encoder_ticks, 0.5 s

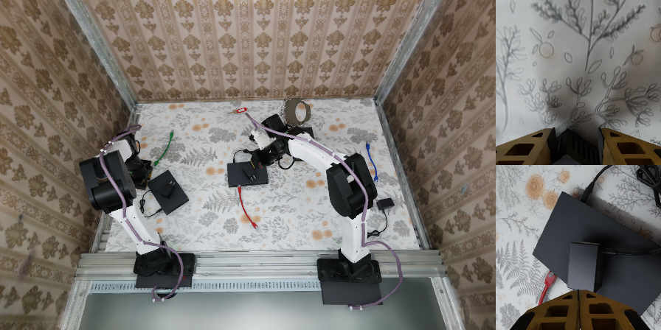R joints 31 115 88 -39 -25 3, 353 9 102, 7 55 -83, 60 -69 -41, 0. L joints 20 109 69 -49 -2 -60, 304 439 22, -1 3 -100, 99 -12 -2, 31. Camera -161 -9 975, 50 5 -86, 4 -100 -3
2399,3356,3049,1602,1758,2079,0,2275,3291,2834,1488,2028,1371,31

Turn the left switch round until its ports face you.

2399,3356,3049,1602,1758,2079,0,2185,3358,2945,1406,2120,1510,30
